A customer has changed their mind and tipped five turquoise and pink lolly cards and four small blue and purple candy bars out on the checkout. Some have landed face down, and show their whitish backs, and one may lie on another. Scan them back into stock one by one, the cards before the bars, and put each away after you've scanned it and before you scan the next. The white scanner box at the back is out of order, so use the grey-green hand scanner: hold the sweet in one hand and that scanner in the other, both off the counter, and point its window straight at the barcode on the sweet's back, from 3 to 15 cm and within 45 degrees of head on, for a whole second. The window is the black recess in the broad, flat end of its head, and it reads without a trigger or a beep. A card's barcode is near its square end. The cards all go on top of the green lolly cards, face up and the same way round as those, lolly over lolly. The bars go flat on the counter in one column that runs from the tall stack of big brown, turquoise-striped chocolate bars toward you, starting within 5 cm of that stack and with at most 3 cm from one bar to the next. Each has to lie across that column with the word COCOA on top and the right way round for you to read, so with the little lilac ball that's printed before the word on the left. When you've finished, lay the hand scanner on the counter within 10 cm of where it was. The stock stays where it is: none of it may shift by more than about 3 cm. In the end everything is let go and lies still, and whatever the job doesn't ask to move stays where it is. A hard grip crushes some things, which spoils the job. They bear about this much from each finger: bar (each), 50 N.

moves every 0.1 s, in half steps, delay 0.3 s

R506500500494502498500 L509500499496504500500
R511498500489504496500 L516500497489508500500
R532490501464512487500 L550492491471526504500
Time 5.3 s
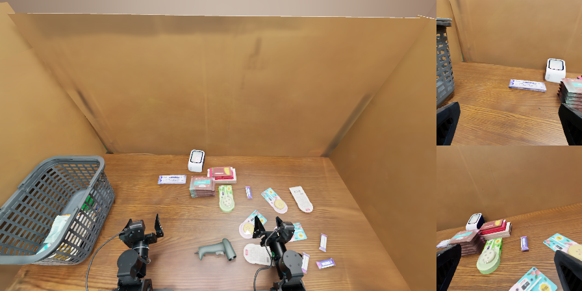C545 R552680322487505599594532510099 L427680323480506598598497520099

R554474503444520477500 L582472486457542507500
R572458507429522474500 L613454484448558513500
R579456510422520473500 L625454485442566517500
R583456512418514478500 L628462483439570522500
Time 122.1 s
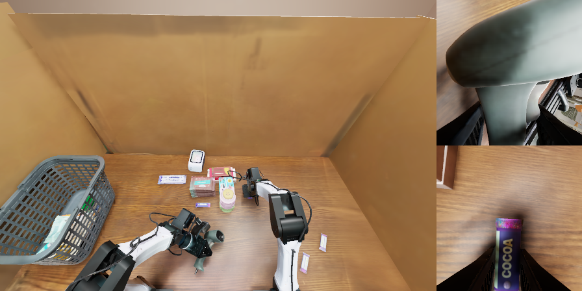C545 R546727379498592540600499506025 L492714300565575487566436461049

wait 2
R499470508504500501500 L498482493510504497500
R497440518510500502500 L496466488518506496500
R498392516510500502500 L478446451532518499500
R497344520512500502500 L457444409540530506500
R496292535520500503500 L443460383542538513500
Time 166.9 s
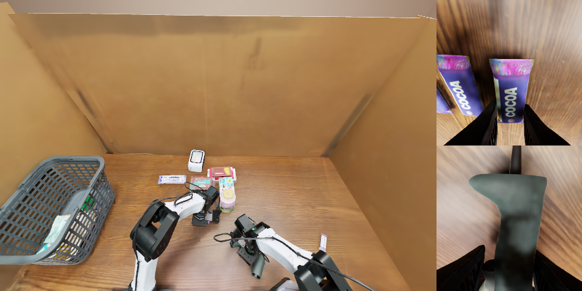C545 R536724299501600500569499572049 L478726337483598511500511401025

R498500499500500500528 L500500500500500500515
R498500499500500500515 L500500500500500500509
hold
hold
hold
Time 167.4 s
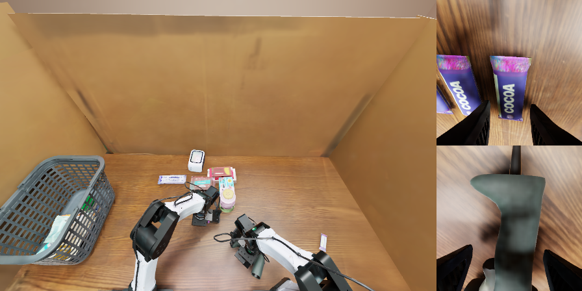C545 R536724299501600501569499572076 L478726337483598511500511401038

R495478509503500503500 L505474508505500498500
R489456519509500505500 L513450518508500495500
R489412519509500505500 L512404515508500495500
R489378519509500505500 L511360517511500493500
R505382521509506503500 L523342517510502485500
R521402523508512503500 L535344520508506477500
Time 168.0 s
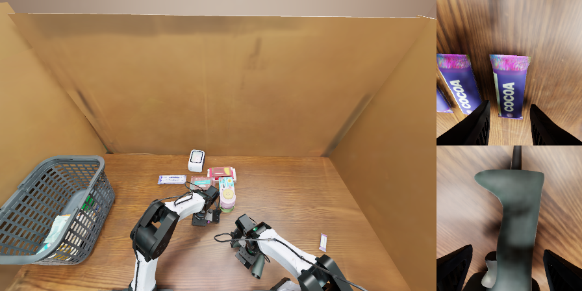C545 R536719299501600500569499572076 L477724336481598509500509400038

R575448521498534495494 L569384504487518459524
R619480525491550490494 L599418492466530443524
R652498520485560488489 L628438481452542422511
R666504517481562489489 L646456475441548412500
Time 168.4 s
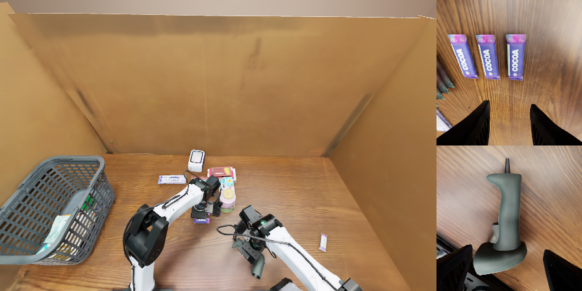C545 R541703300501600501576499565073 L481703338486599508497508400051

R670506518479562492489 L652456469440548403500
R670504518479560494489 L660444470444546392500
R671502521478560496493 L662428471451542384500
R673500522480560497500 L662416472453536378500
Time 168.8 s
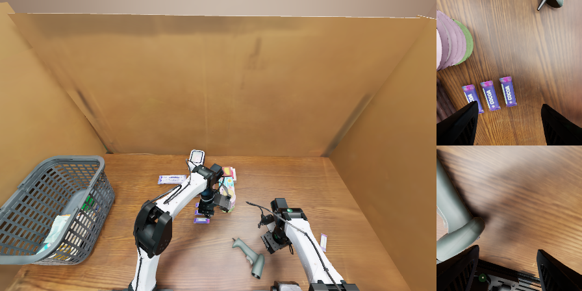C545 R568705303504599489596499527058 L500697336519596480475485404062

R674500520481564499500 L648412476460528383500
R675500518480566501500 L634412479464520389500
R662506517482564502500 L603424476476512416500
R649514519484562503500 L572436478482506440500
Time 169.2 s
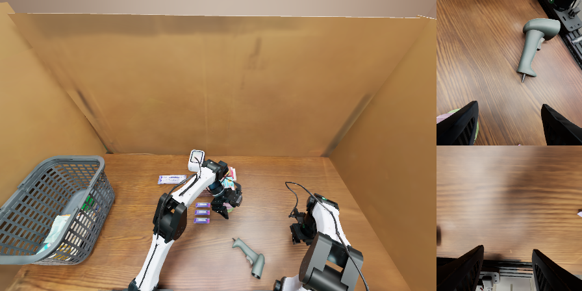C545 R597705306498597476599500489051 L522692333556567452449482416062

R600534513489544500500 L547450481488502464500
R563554508494530498500 L534466483491500478500
R526556505496516500500 L522476487492500486500
R518554504498510499500 L509478486489498494500
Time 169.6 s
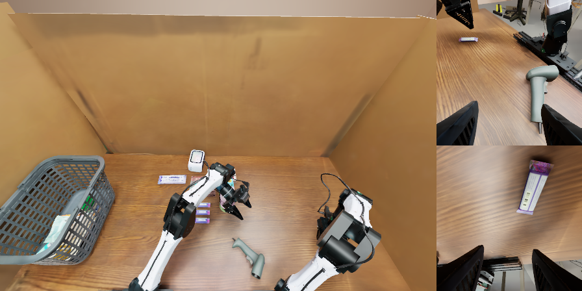C545 R622708309486594470591500458051 L535687330570542443440492420062

R511536500498508499500 L505472493490498492500
R502524494497506503500 L502472494492496493500
R498518489494506504500 L502470494492498493500
R497518490494506504500 L500468494493498495500
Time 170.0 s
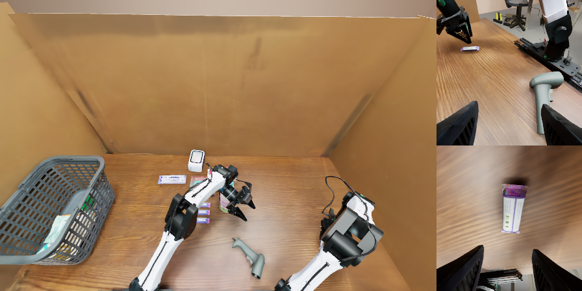C545 R626715311487595471589498454051 L538688329571540442439494421062

R497518490496504505500 L503464497496498492500
R497518490496504505500 L502470501500498494500
R499516491496504505500 L502472501
R500510496 L500478500
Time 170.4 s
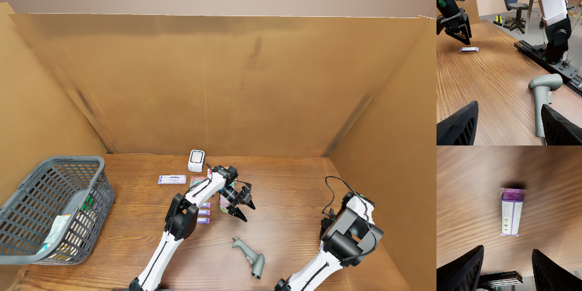C545 R625715311486595471589498454051 L538687328572537441440491421062

L499484502
L499492502
hold
hold
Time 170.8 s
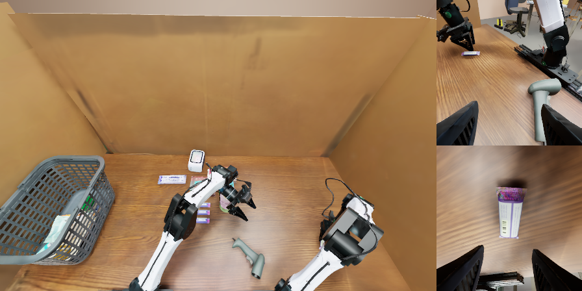C545 R625717309484594469588499452051 L538684328573535442440492420062

hold
R500506500
R500514500
R499534497
R495550496
R492550493
R492538493
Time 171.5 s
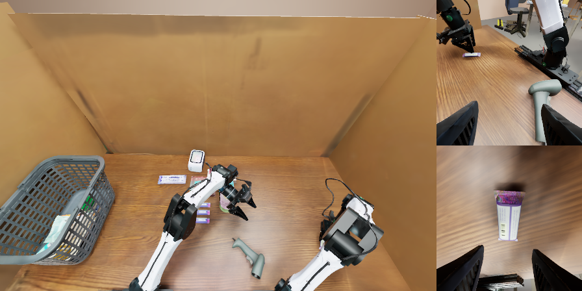C545 R626719310486594470588498452051 L538684328573535442440493420062

R495520496
R496508499
R496504499
R497504497
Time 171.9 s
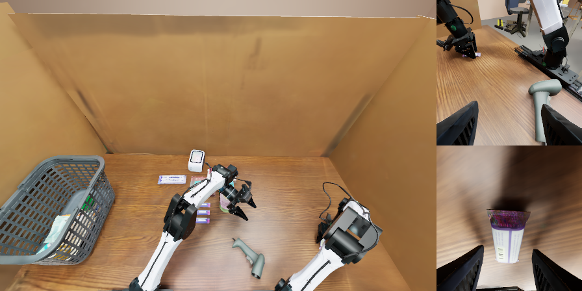C545 R626726309485594470588499452051 L538684328573535442440493420062

R496504499499502502495
R496504499499502502495
R496504499499500502490
R496502499500500500490
R496502499500500500490
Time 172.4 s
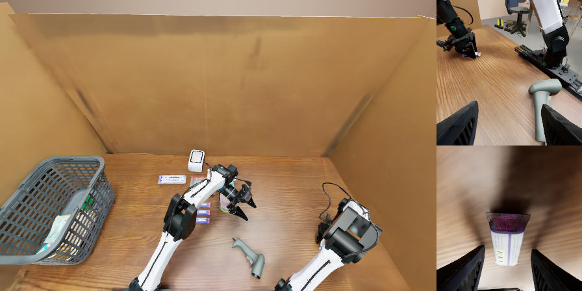C545 R626726309484594469588499452047 L538684328573536442440493420062

R496502499500500500490
R496502499499500502490
R496502499499500502490
R498502499500500500490
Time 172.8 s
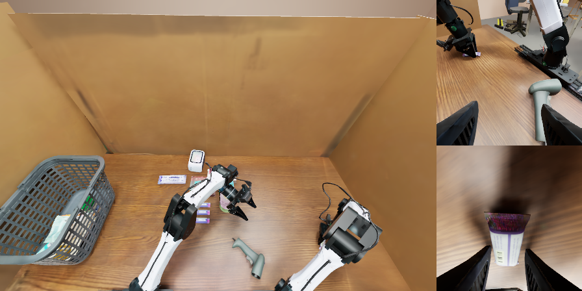C545 R626726309484594469588499452032 L538684328573536442440493420062

R498502499500500500490
R498502499500500500495
R498502499500500500495
R498502499500500500495
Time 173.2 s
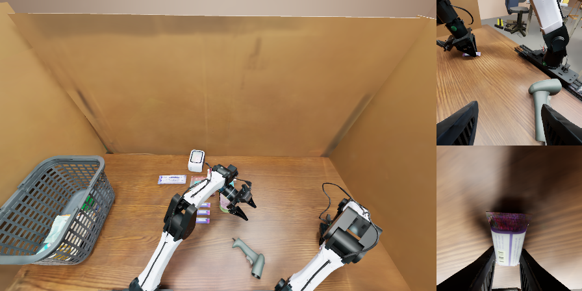C545 R625726309484594469588499452024 L538684328573536442440493420062

R498502499500500500505
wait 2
R504476506503500497500
R513452511507500494500
R512426515512498492500
R509398521518498487500
R483394534540488489500
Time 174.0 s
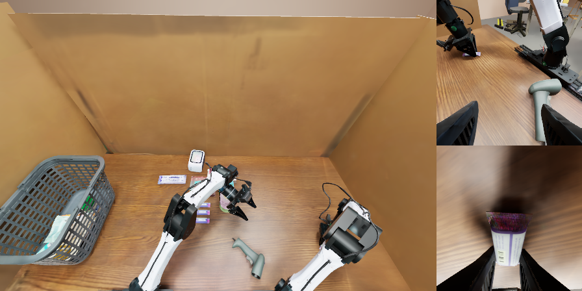C545 R625726309484593468588499452024 L538684328573536442440493420062

R452402542558476492500
R399424537572460507500
R362444534578448518500
R343456538585438525500
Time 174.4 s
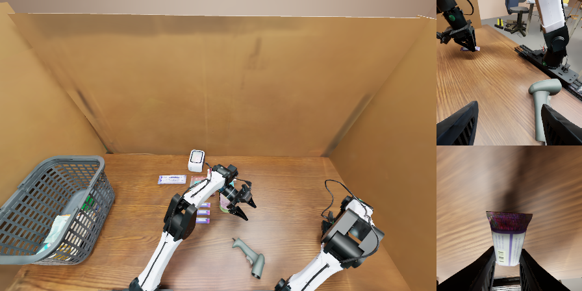C545 R622715310487597480588502453024 L538684328573536442440493420062

R334456545590432527500
R332450551595428527500
R332446551597426525500
R336438552602426523500
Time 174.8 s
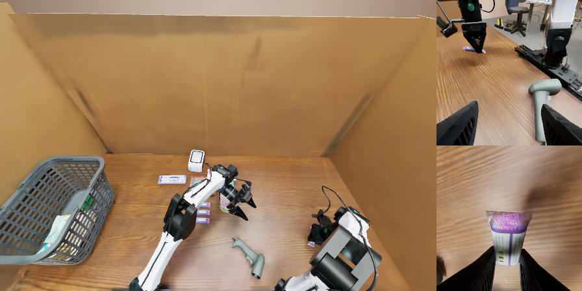C545 R600710311478597514595524480024 L538684328573536442440493420062

R336434550605426522500
R335428548608426521500
R335422543609426521500
R347422533601434522500
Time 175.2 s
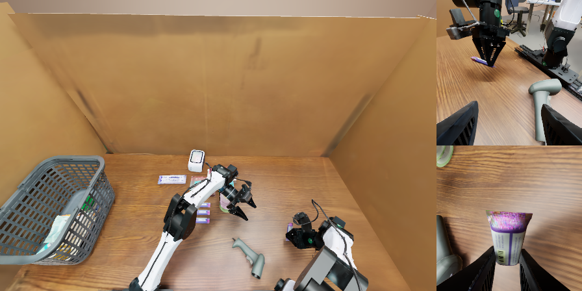C545 R575707315457579543590535526024 L538684328573536442440493420062

R361424523589440524500
R400438510560458522500
R432450498535472521500
R463462495517484517500
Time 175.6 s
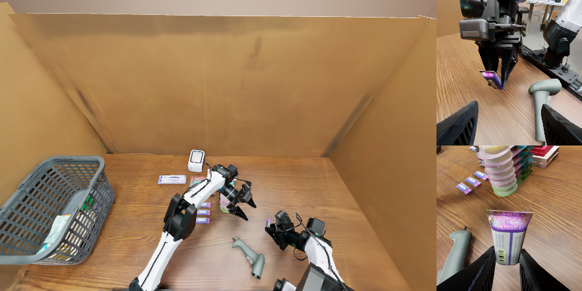C545 R553701322435549558571512569024 L538684328573536442440493420062

R476470495511490510500
R482474497508492507500
R485478499507494505500
R487478500508494503500
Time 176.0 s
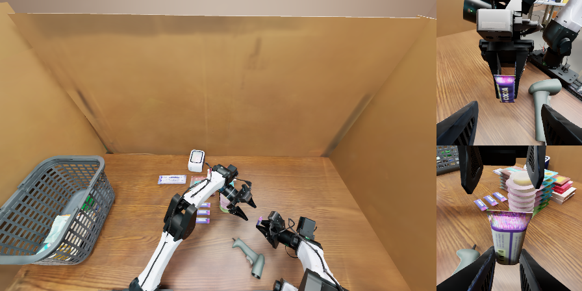C545 R546697322427537557564508577025 L538684328573536442440493420062

R487478500508494503500
R489482500506494502500
R494488500
R499492502
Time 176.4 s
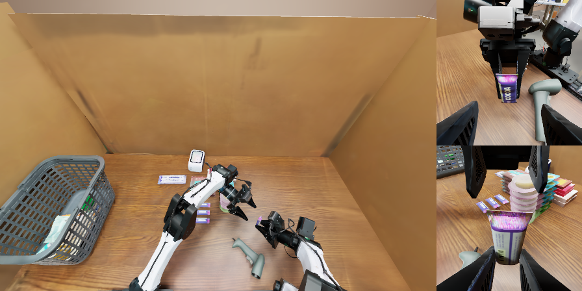C545 R545696322425536556562508578025 L538684328573536442440493420062

R501494503
R502494505
R502494505
R502494505
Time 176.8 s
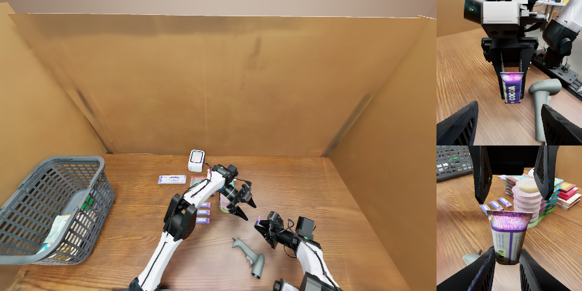C545 R544695321424534555561509579025 L538684328573536442440493420062

R502496505
hold
hold
hold
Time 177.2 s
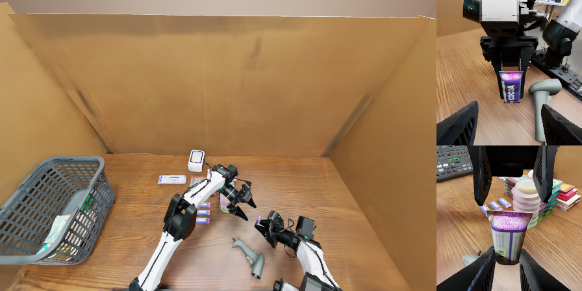C545 R545695322424534555561508579025 L538684328573536442440493420062

hold
L503498497
L504498495
L513502488
L523506479
L528514465495500502500
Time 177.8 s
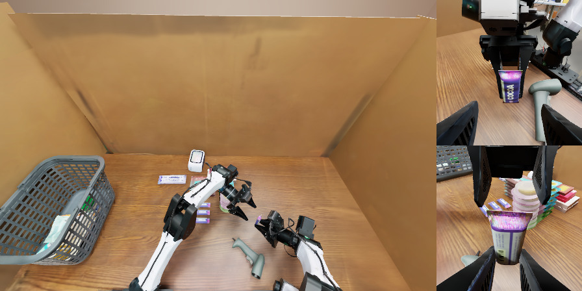C545 R545694322424534555561507579025 L538684328573536442440493420062

L530522460491500507500
L524526464486500510500
L519526471486498510500
L510522478488498508500
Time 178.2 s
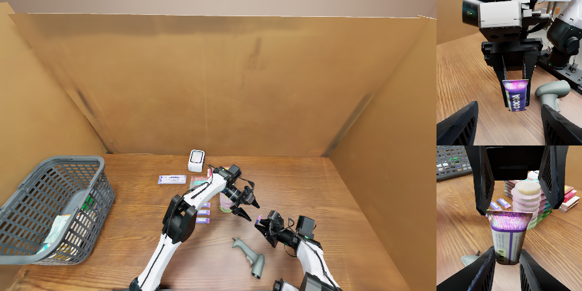C545 R545694322424534555561507579025 L543684326574536444440500420062

L505518481490498509500
L501512485493500508500
L500510487493500506500
L500510489494500504495
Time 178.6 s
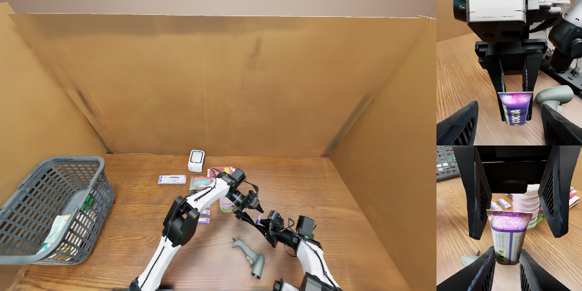C545 R545694322424534555561507579025 L546687323574535443440497420062

L499510491494500504495
L499510491496500505490
L499510491496500505490
L499510491496500505490
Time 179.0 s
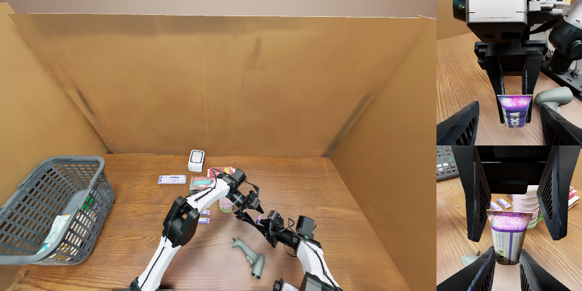C545 R545694322424534555561507579025 L546686323574535443440495420058

L498508493497500503490
L499504497499500502490
L500502500500500500490
L500498500503500499490
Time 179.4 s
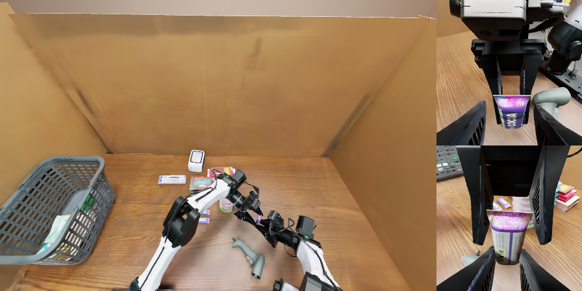C545 R545694322424534555561507579025 L546688322573535442440492420042

L500498500503500499490
L500498500500500500490
L500500500500500500490
L500500500500500500490
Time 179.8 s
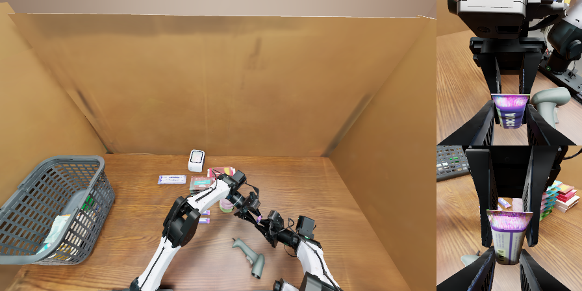C545 R545695322424534555561507579025 L546688322573536442440493420027

L500500500500502500495
L500500500500502500495
L502500501501502498495
L502500501501502496505
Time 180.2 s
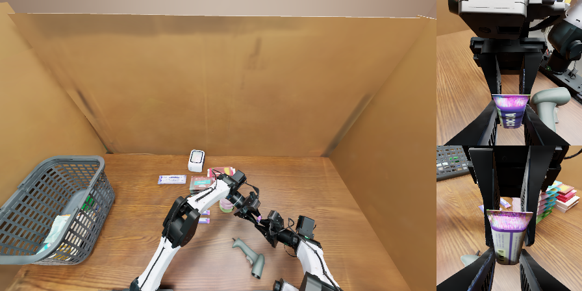C545 R545694322424534555561507579025 L546688322573536442441492420025

hold
hold
R501502498500502500519 L502486501
R501502498500502500519 L502474501
R515494495500502500511 L500434500501500496500
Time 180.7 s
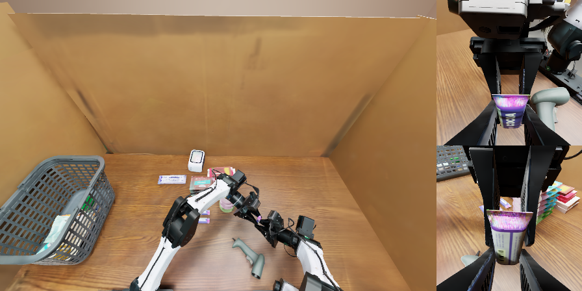C545 R544694322424534555561507579025 L546687322573536442441492420025

R529486491 L497400497501498498500
R539480487504498495500 L470410483504490506500
R542476484510494491500 L446430467506484513500
R518490479495488479532 L403482445499470538500
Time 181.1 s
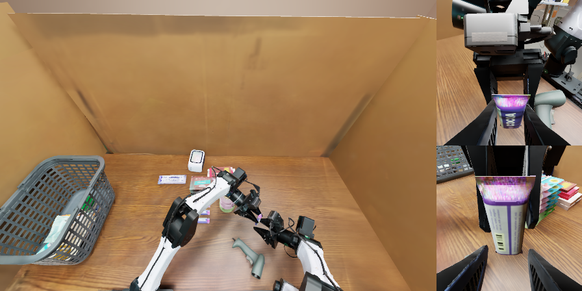C545 R546695320424536554562515577043 L545679322573536442440493421025

R497506480478482466532 L376528437492456557500
R478524466450482452514 L358568435483444568500
R468536454427486443500 L349586440481434574500
R473544447424496429500 L348596444481426574500
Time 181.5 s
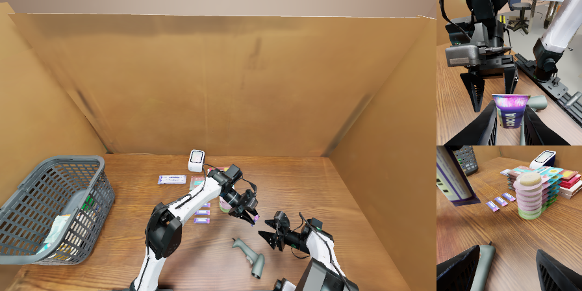C545 R549692317424545547560520578074 L533670311573545449446493416025

R480548446426504417500 L348600444481422574500
R490548447441512406500 L365596456479426567500
R497546452457516399500 L382594467480432559500
R508538462479520402500 L421574488484448543500
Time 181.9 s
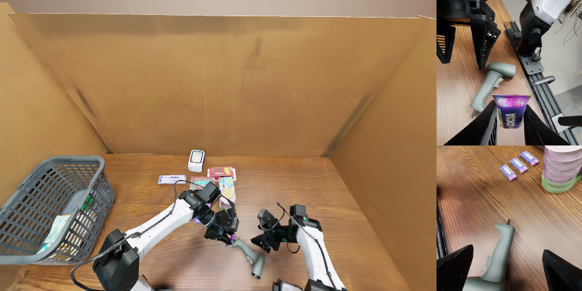C545 R539696308439578514555528579074 L509681297567566466477475406025

R513530475495520409500 L451554499488462532500
R520528492505520434500 L474534507492474521500
R521526506510520457500 L479528505493480514500
R522526510509516476500 L483524505494484511500
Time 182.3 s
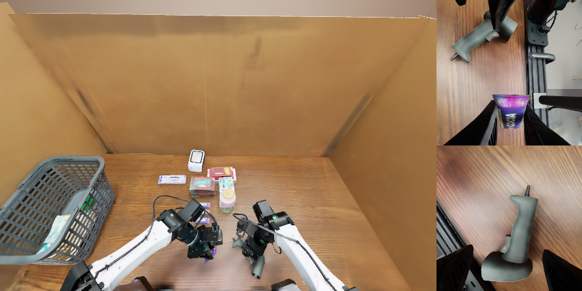C545 R533703299482598496562514578074 L497689291559578477504468405025

R517532506506510485500 L484522503494486511500
R517530495500506489500 L486522503495488509500
R515524488497502490500 L486522503495488509500
R512516490496502494500 L488516504495490507500
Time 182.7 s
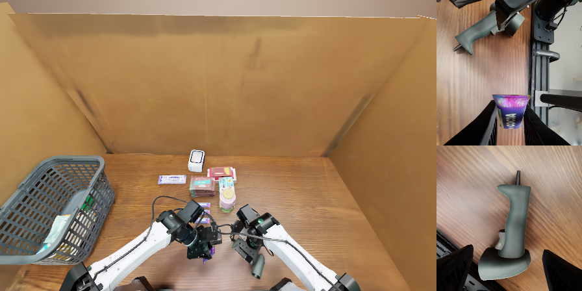C545 R534706301497600502568501573074 L496690292557579478508468406025

R510514491498500495500 L494508504499494504500
R510514491498500495500 L497504503
R510514491
R507510492
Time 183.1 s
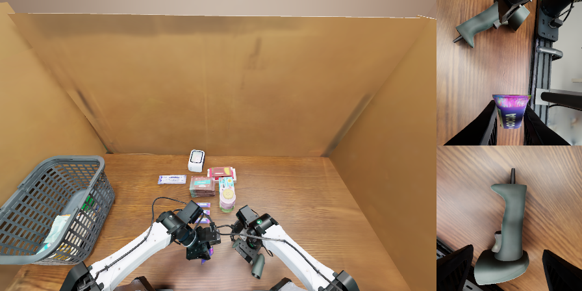C545 R535707300499600502569500572074 L494692292555581479514466407025

R504506495
R501504496
hold
hold
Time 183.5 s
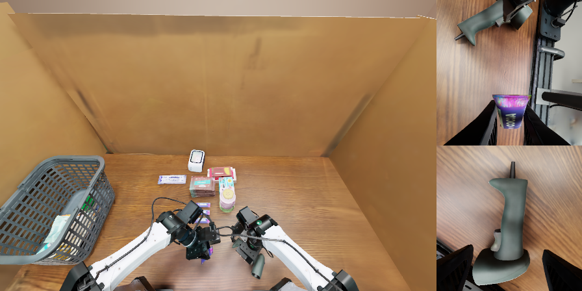C545 R536708299501600501569499572074 L494693292555581479515466407025

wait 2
R500506500
R500514500
R500538500
R501558498
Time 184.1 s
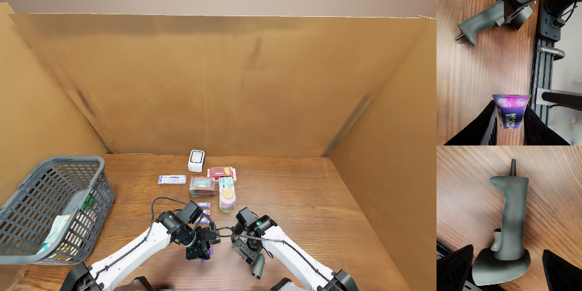C545 R536709299501600501569499572074 L494693292555581479515466407025

R504564495
R505560493
R504544495
R505534493
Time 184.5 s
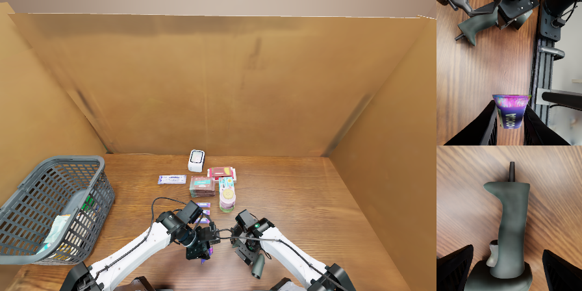C545 R535717300500600502569498572074 L494693292555581479515466407025

R501516496
R501506496
R500502500498502499494
R500502500498502499494
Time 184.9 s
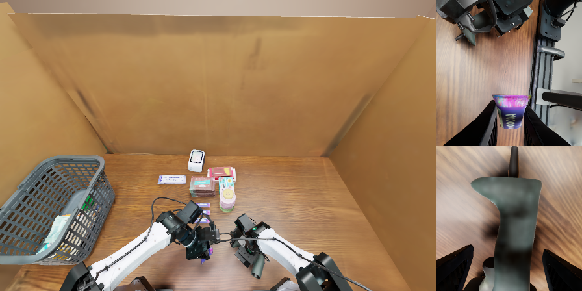C545 R536724299501600501569499572074 L494693292555581479515466407025

R500500500498500499489
R499498502500500500489
R499498502500500500489
R499498502500500500489
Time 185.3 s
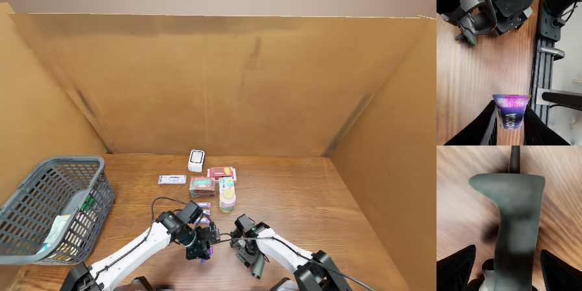C545 R536724299501600500570499572065 L494693292555581479515466407025

R499498502500500500489
R499498502500500500489
R499498502500500500489
R499498502500500500494
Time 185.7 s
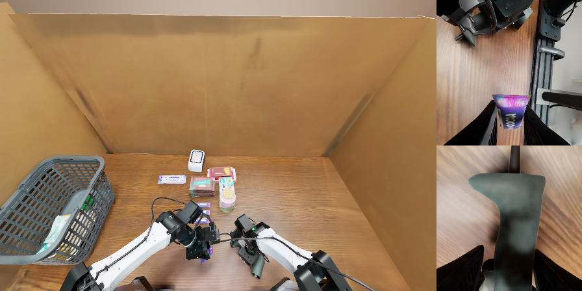C545 R536724299501600500570499572049 L494693292555581479514466407025

R499498502500500500494
R499498502500500500494
R499498502500500500504
hold
